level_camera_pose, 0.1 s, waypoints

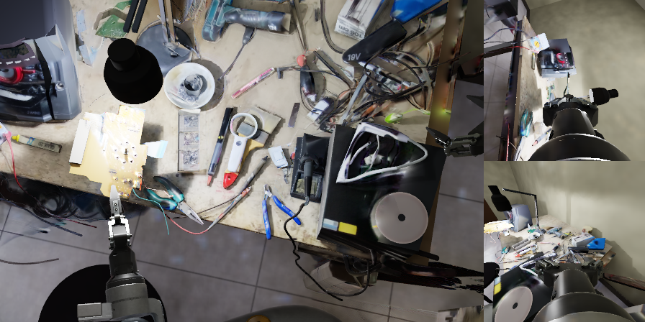R 388 1073 407, -51 58 64, 79 1 61, 103. L -248 1134 270, -19 5 98, 19 -98 8, 2. Camera 1318, 0 96 28, 100 0 0
R597768352449558564579501561103 L438783317481505598519402508002

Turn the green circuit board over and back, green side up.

L438783318482504598562423515000
